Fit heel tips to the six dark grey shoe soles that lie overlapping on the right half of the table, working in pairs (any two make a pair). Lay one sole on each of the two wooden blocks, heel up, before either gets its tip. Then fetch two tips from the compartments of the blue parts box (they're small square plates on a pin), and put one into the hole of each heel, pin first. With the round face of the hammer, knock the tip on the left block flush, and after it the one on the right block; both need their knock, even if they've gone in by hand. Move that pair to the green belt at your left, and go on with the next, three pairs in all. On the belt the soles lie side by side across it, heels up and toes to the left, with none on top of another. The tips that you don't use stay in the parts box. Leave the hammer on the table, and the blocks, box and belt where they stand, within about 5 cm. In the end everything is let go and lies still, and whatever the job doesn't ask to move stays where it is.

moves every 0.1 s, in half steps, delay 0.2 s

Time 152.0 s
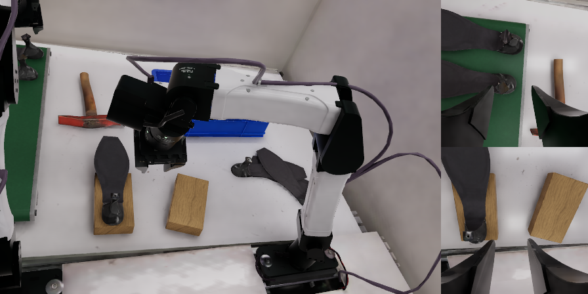C545 R512644365495587548596491525039 L420639443487567573594485531046

R555488535504490499500
R550484538506490501500
R555490537506488500500
R572498543507486496500
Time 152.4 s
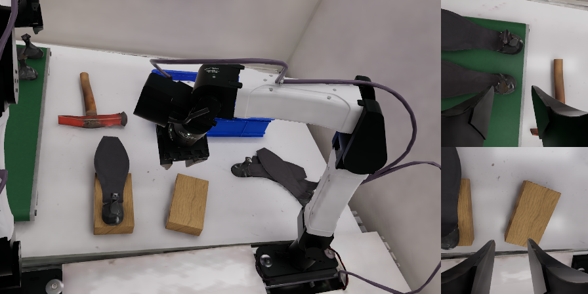C545 R521642370496587550595488528039 L420639443487567573594485531046

R555494535505490497500
R553490536506488500500
R553492536506486500500
R572500543507484496500
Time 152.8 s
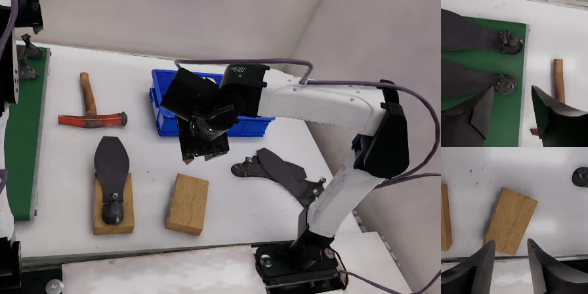C545 R531642376497586551594485531039 L420639443487567573594485531046

R553496534505488497500
R551492536506486500500
R551496536507484498500
R568502540505484495500
